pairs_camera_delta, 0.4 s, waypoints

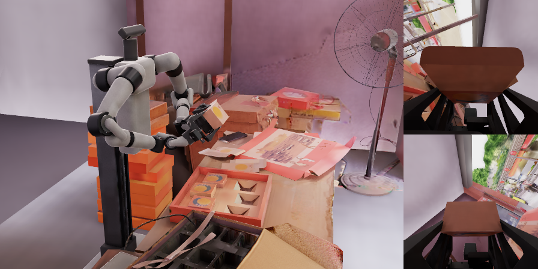R 41 -61 1772, 78 -62 -2, 62 78 12, 79. L 54 -81 1811, 51 -27 -82, -61 -78 -13, 85. Camera 824, 0 -94 -34

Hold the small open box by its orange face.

R: position x=+0 y=+0 z=+0 grip=-3 | L: position x=+10 y=-9 z=+22 rotation rx=+0.4 ry=+0.0 rz=-0.2 grip=-5
